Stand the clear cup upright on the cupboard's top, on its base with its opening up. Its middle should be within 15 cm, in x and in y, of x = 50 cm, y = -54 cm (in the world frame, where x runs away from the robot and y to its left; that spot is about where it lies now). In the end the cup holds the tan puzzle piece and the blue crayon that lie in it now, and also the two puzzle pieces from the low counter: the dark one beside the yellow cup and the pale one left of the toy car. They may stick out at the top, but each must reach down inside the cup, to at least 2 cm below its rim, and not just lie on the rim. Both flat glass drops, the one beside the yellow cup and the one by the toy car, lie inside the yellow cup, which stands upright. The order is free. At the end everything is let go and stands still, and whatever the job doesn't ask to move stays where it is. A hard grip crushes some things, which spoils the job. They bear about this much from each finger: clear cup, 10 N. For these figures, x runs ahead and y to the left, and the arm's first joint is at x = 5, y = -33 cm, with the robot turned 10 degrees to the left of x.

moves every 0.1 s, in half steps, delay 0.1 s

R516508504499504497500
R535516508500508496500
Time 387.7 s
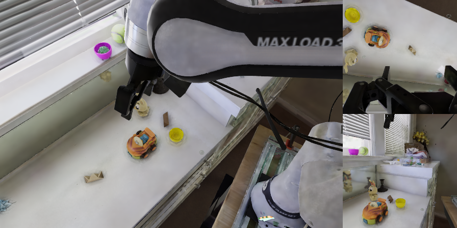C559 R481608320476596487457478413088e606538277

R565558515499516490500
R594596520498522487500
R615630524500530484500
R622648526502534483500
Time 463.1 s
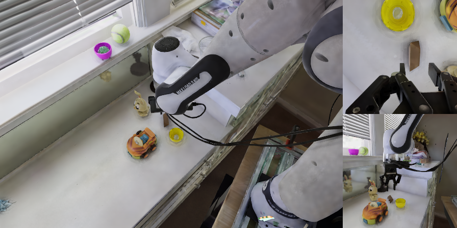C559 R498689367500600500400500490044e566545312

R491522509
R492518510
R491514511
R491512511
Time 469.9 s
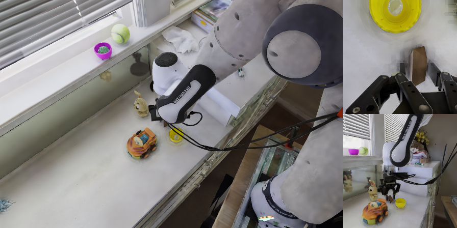C559 R498705368499600499401499489044e558552322

hold
R499500502500500500460
R499500502500500500460
R499500502500500500460
R499500502500500500469
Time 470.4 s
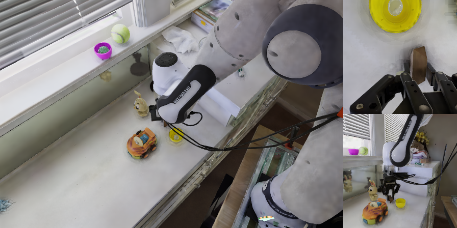C559 R498705368499600499401499489027e558552322

R499500502500500500478
R499500502500500500478
R499500502500500500478
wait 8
R497472501
R500444500
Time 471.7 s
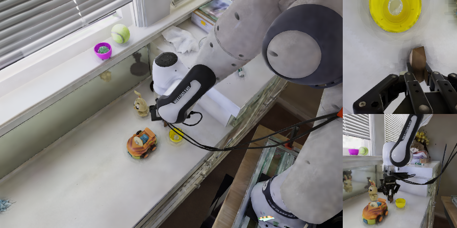C559 R497704368499600500401499489022e559551320

R504394502
R510352499501500498490
R517320498504500500490
R526306498509498500490
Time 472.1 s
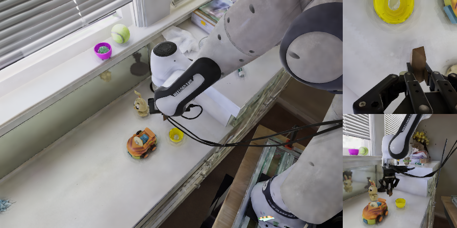C559 R497688371500600503400500490022e565546312

R538306498511498501490
R548312497512498502490
R554320498512498502490
R560324503514496503490
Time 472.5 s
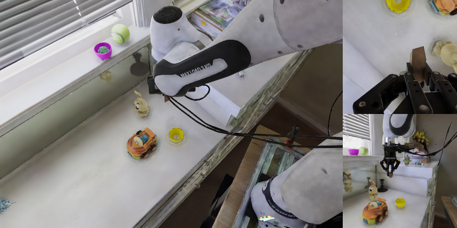C559 R499662374499599510400500491022e576539297

R567328512515496501490
R571332516515496501490
R579340527515496501490
R584344537515496501490
